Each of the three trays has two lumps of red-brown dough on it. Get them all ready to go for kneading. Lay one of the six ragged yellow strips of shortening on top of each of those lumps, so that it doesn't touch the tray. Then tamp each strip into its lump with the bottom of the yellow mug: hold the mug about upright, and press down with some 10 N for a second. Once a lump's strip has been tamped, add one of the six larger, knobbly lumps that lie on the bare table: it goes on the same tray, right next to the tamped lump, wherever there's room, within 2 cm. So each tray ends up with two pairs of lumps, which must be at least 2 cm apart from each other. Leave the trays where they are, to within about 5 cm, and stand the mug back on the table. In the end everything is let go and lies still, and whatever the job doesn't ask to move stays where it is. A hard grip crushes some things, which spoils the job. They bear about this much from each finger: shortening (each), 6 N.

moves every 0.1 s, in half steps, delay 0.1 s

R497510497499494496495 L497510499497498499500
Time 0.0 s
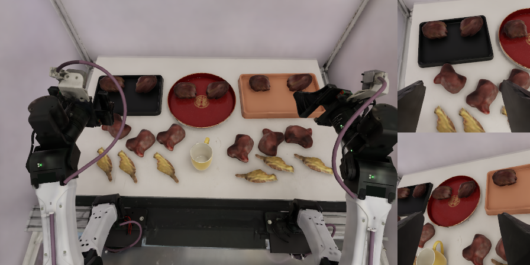C559 R574628361479510597590541515087 L429644364509530595599508488087

R494522496500488494495 L495518498497494499500
R486546491499476486495 L487538494492490497495
R476562484499462481495 L482550492490484497495
R466566475503450475495 L476562488489478494495
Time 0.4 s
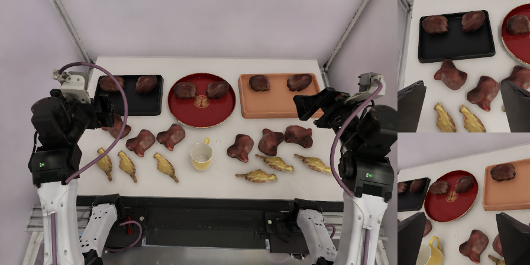C559 R575633361476514596590540516082 L428648364507534594599508490084

R458566471506442472495 L471574488486474493495
R460542475508452477495 L478554489491478493495
R457544474507450475495 L477552490491478493495
R459550473507448475495 L475556491491476493495
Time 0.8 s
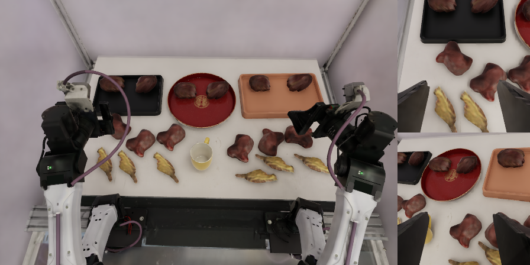C559 R572644360461519590589531532074 L424660362498541591600505499078

R467544477504456479495 L479548491493480494495
R469556476503456480500 L475556493493476494495
R466562475502452478500 L473556491493474494495
R471556477500460483500 L478544494496478495495
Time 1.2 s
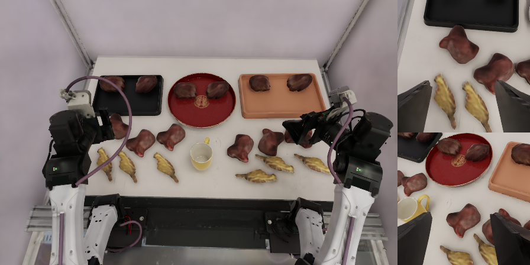C559 R567651358447523582585521549069 L421670360491548587600503509072

R473564474500456483500 L476546494495476493500
R472568473499454481500 L473550496495474493500
R473554474500460485500 L478540498498478494500
R471562471500456483500 L475550497496476495500
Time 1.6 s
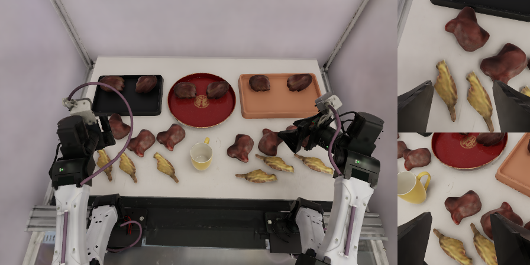C559 R564659356438530573578515561069 L419679358484554583599502517068

R468564468501452482500 L471550499496474495500
R467552470501458487500 L474540500499478496500
R464560469499454487500 L471548499496474495500
R465564467500452485500 L470550499496472495500
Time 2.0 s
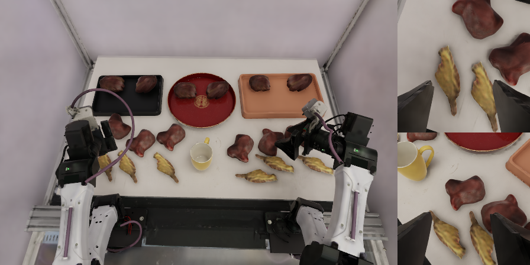C559 R562671355430540559567509574069 L416690356478561576596502526068

R468550470502458488500 L472542500499476496500
R470556467502456488500 L471552499494474496500
R470560467500454485500 L468556500494470496500
R473550470500462489500 L473544502497474497500
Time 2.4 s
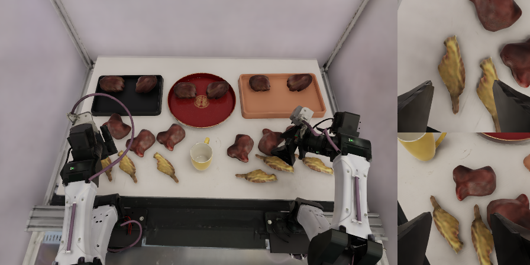C559 R558680352423546545553505585069 L413699354472565570593502535068

R474560467499460486500 L472554500494474496500
R478566468499458481500 L470552501497472497500
R473580465497450477500 L470556501497472497500
R474590463495448476500 L472556500495472498500
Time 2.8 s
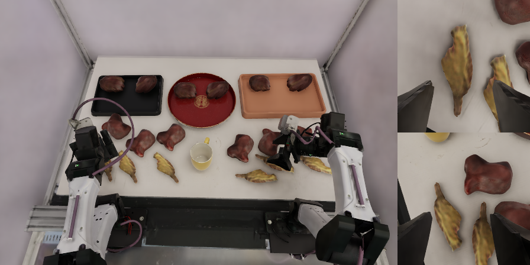C559 R555688350421552532538501592069 L411708353468570563590502543068

R478586466497450475500 L476536505499476498500
R484576470499454477500 L480520510504480500500
R487560479501462482500 L483508511507484501500
R490548487503468486500 L486500508507488501500
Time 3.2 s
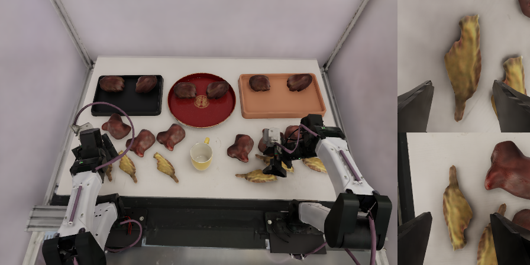C559 R550703344423564507512503599069 L409718352464575555586504551068

R493540488502474488500 L488496507507490501500
R491534488503476490500 L489494504505492502500
R492530486501480493500 L489496504505492502500
R492524486500482494500 L490496502503492501500
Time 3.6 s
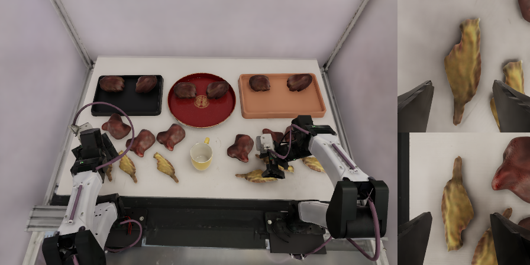C559 R549710343428569499500501600069 L409718353463574556585503553068

R493516488499486496500 L490496502503492501500
R493514488497488497500 L492498501503494501500
R493516488497488497500 L494498502
R492518486497486497500 L496498501
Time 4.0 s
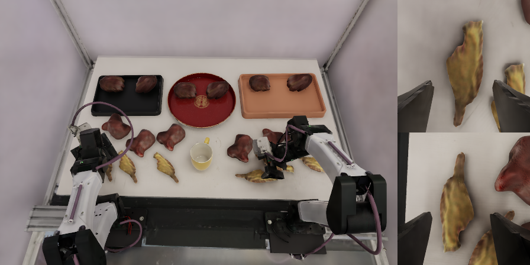C559 R549713342430571496494501600069 L408718353461573555583503555068

R492516486497488497500
R494510485496490500500
R494504485496494501500
R494502485496494501500
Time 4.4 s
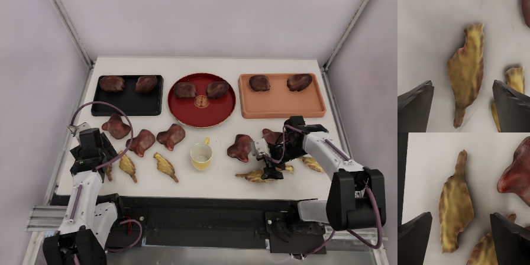C559 R549715342432573493491501600069 L407717353460573556583503556068

R494500485497496503500
R494500485495496504500
R493500488495496504500
R494498490
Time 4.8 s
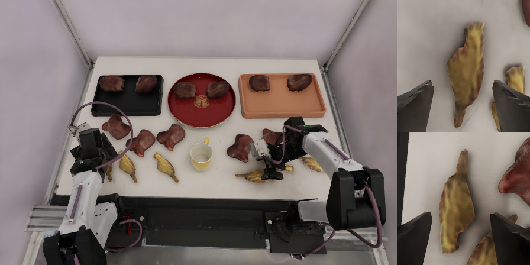C559 R549715342432573492489500599069 L407717353460573556583503556068

R494498491
R494496491
R495496493
R495496493
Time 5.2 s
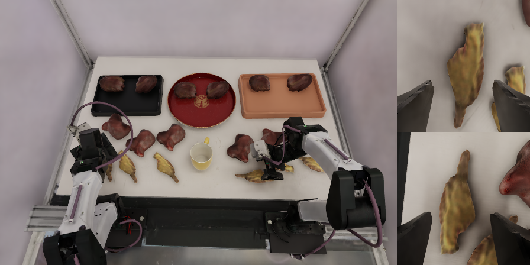C559 R549716341432573491488501599069 L407717353460573556583503556068

R496498495
R497498499
hold
hold
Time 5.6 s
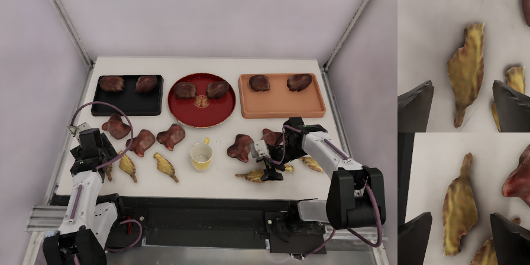C559 R548715341431572490488502599069 L407717353460573556583503556068

hold
hold
R497518499 L500518504
R494534496 L499536509
R492558497 L499556509
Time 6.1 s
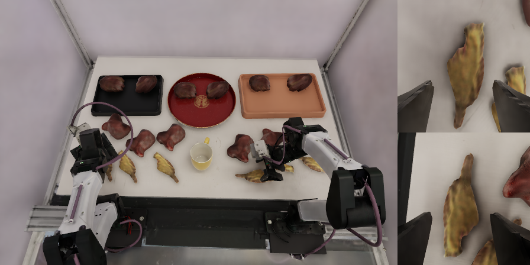C559 R548716340431572489488503599069 L407719353460573555583503556068

R493568505 L498564512
R496562517508502499495 L498550516505500502495
R497550525511504500495 L498534522510500503495
R499534524510504498495 L498508527512500502495
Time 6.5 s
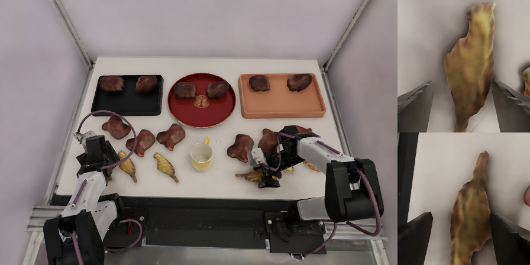C559 R547724337431571486487506599067 L408730351461576551583505556067

R502522516506504498495 L497500520510500503495
R502508516507502497495 L499500509505500502495
R501504514506502498495 L500500504503500501495
R503504512505502496495 L501500504501500502495
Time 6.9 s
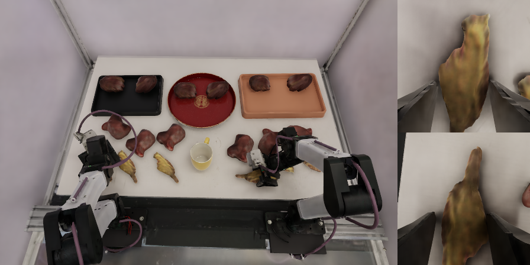C559 R547728338431571489487503599060 L407731354460573555583503556059

R502504510503502497495 L501502502500500500495
R503504507503502497495 L501500502500500500495
R504504505503502497495 L500500500500500500495
R503504503501502497495 L500500500500500500495
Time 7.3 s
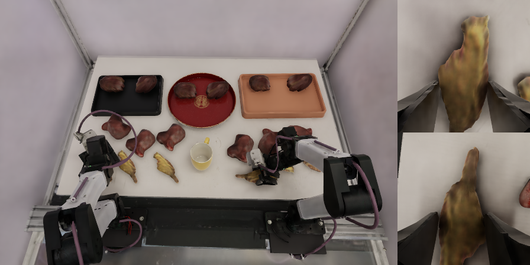C559 R546728339430571490488502599053 L407731354460573555583502556053

R503502501501500497495 L500500500500500500495
R504502500501500497495 L499500498500500500495
R504502499501500497495 L500500500500500500495
R504502499501500497495 L500500500500500500495
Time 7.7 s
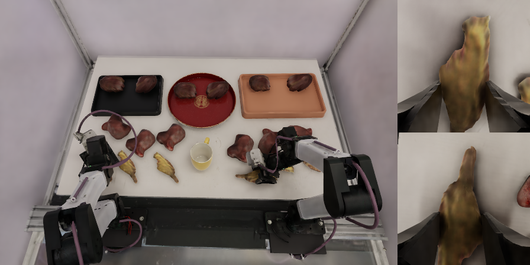C559 R546729340430571491488502599047 L407731354460573555582503557047

R504502499499500498495 L502502499500500500495
R504480499499500498495 L500484500500500500495
R503462501499500498495 L500466500500500500495
R501436508501502497495 L501442502498500501495
